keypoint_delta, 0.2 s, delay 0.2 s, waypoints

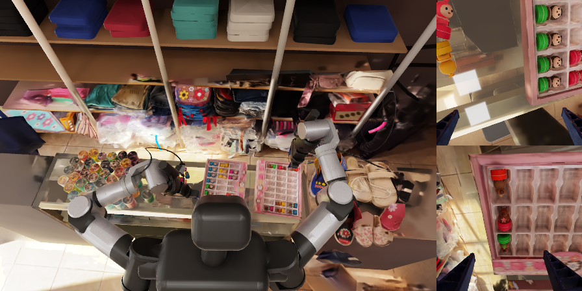R 320 1100 611, -7 100 7, -16 6 -98, 69. L -155 1141 447, 34 94 10, 93 -31 -20, 103. Camera 1221, -1 84 54, 100 1 0

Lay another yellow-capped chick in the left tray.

R501499501500501505497501496 L493493510478519524467492504
